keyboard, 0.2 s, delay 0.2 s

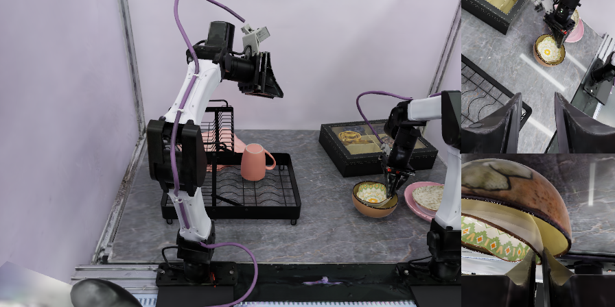R 472 713 869, -19 96 -22, 97 14 -22, 6. L 113 401 894, 85 34 40, 51 -40 -76, 30. Camera 790, 0 55 83, 100 0 0

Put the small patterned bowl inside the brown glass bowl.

R> z11 L> x1
